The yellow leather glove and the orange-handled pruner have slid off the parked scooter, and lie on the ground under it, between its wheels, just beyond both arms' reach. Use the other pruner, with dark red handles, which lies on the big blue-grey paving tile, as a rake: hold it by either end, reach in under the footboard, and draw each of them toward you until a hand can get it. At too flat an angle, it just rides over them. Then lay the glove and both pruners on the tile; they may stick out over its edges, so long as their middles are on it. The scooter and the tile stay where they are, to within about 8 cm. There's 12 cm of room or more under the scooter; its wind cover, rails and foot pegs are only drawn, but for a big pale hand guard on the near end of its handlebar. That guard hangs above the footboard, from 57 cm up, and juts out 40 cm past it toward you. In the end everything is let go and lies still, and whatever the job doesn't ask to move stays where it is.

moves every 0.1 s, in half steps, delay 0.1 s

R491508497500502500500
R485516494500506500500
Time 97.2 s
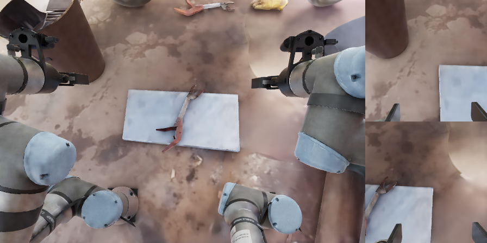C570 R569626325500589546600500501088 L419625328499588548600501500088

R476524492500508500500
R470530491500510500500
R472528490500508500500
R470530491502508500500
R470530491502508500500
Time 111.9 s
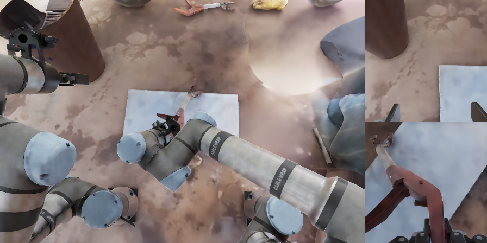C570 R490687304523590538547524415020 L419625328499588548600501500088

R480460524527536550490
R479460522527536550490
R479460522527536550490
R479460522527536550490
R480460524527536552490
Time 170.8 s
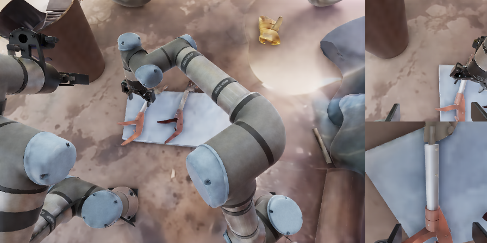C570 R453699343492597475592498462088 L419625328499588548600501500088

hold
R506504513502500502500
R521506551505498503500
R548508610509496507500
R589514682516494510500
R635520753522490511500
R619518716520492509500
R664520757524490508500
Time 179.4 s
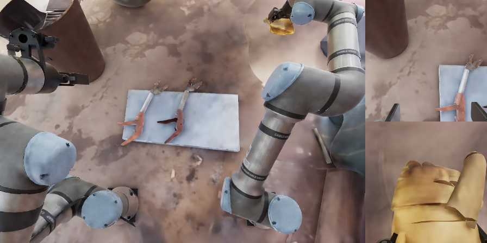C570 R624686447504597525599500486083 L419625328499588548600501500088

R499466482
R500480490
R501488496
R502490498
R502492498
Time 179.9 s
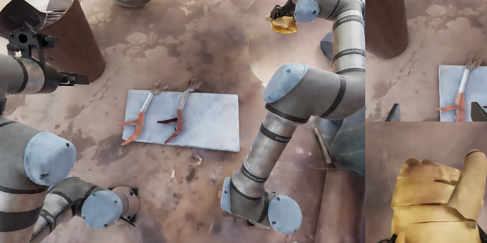C570 R624682445504597526599500486083 L419625328499588548600501500088

R502494498
hold
hold
hold
hold
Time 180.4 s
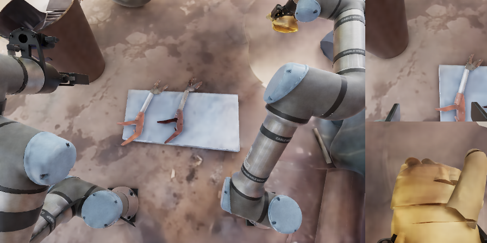C570 R624681445504597526599500486082 L419625328499588548600501500088

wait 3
R494502499
R478500491
R452500478498502500490
R419496461498504500490
R387492440498506500490
R358494414498508500490
R334496390500508500490
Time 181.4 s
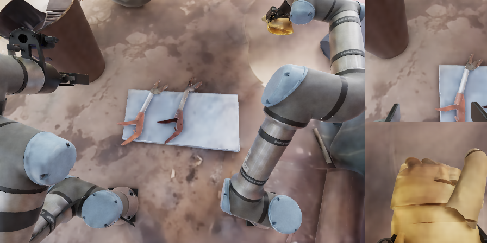C570 R614681439504597525599500485082 L419625328499588548600501500088

R315500362500508500490
R303506336500510500490
R346506365500508500490
R345512347500508500490
R346520327500508500490
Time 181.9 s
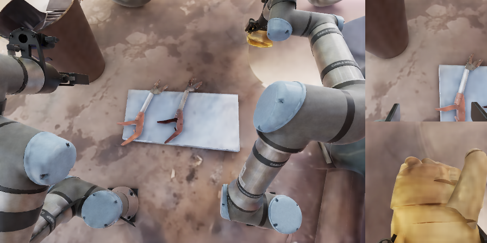C570 R588682419505597524598500480082 L419625328499588548600501500088

R337530296500510500490
R371526331500508500490
R374532314500508500490
R382538301500508500490
R384548278502508500490
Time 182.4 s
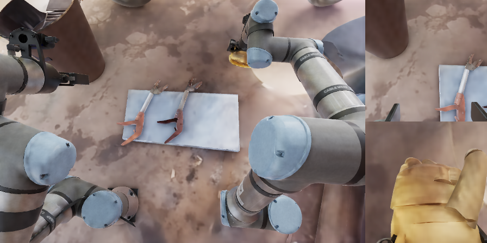C570 R565686389506597524597500476082 L419625328499588548600501500088

R410538322502508500490
R419544317502508500490
R430546321502508500490
R438550320502506500490
R445548329502506500490
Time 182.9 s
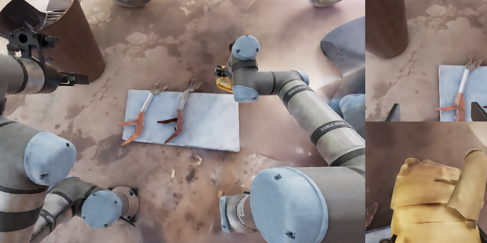C570 R553692364507597524596500472082 L419625328499588548600501500088

R457542351
R469532387
R482522426
R489514457
R494506479
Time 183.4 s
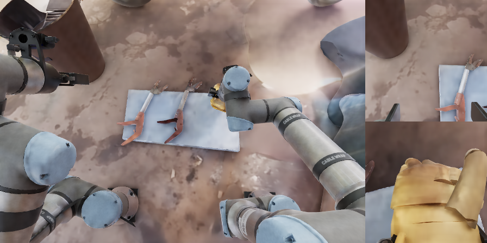C570 R548698345507597525595500470082 L419625328499588548600501500088

R496504490
R499500496
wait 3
R497510492
R493518485
R492528479
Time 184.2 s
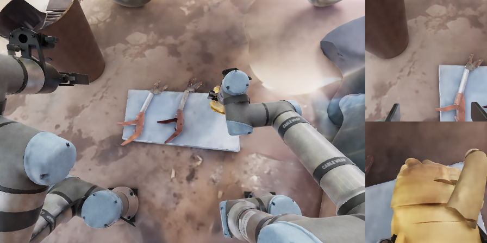C570 R548698344508597525595500470082 L419625328499588548600501500088

R492532475
R491536471
R491538469
R491540469
R491540469
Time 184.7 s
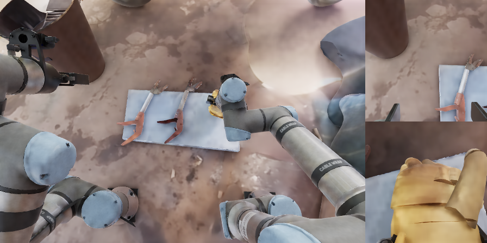C570 R546704339508596525595500470082 L419625328499588548600501500088

R491540469
R491540469
R492534475
R492534473
R492534473
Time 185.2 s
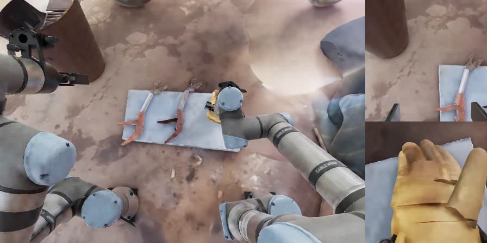C570 R545709335508596525595500470082 L419625328499588548600501500088

R491536471
R492536473
R492534479
R495534485
R497528492
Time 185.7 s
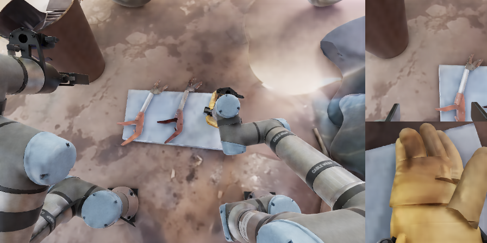C570 R544714331508596525595500470079 L419625328499588548600501500088

R499524496498502500460
R500520498498502500460
R500516500498500500460
R500512500500500500514
R500508500500500500515
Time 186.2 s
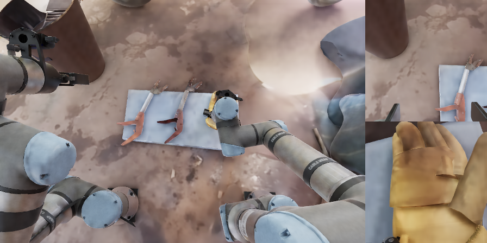C570 R544716331508597525595500470073 L419625328499588548600501500088

R500504500500500500515
R500504500500500500515
R500502500500500500515
hold
hold
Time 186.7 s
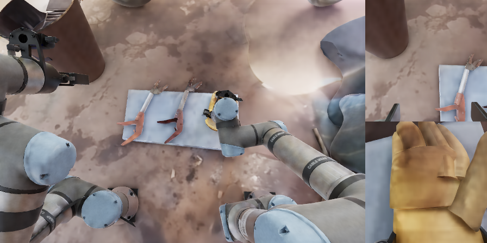C570 R544717331508597525595500470088 L419625328499588548600501500088

hold
hold
hold
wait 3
R500478500
R500456500
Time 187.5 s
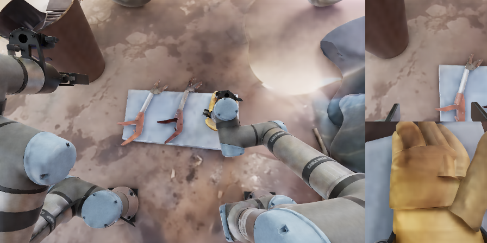C570 R544716331508597525595500470088 L419625328499588548600501500088

R500418500
R500386502
R500364500
R500350500
R500360500
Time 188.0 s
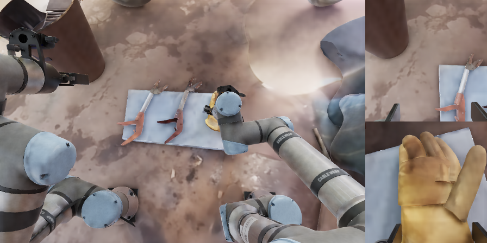C570 R544700331508597525595500470088 L419625328499588548600501500088

R500372500
R500408500
R500440500
R500466500
R500482500
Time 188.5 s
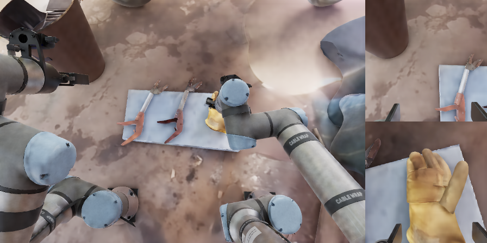C570 R544687331508597525595500470088 L419625328499588548600501500088

R500492500
hold
hold
R500506500
R500506500
